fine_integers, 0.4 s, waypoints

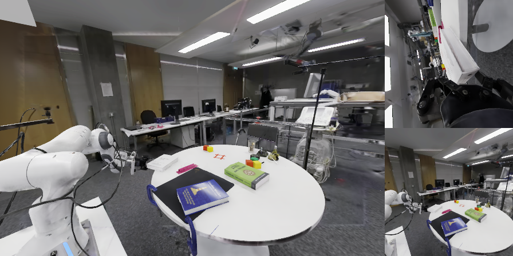R 612 446 15, 81 -54 -24, -10 28 -95, 86. Camera 72 -663 587, 67 71 -21, 72 -69 -5
61176,44644,1536,-7979,18914,-13422,8646

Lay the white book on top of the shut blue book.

61569,45135,1189,-8083,18771,-13416,8628
